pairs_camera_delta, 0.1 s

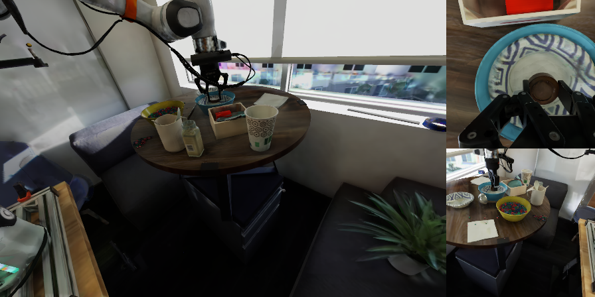R -37 -217 679, 14 81 57, -98 18 -1, 44. Camera 301, -11 -79 -60

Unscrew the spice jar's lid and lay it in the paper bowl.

position x=+3 y=+17 z=+22 rotation rx=+1.8 ry=-1.1 rz=+1.2 grip=-41
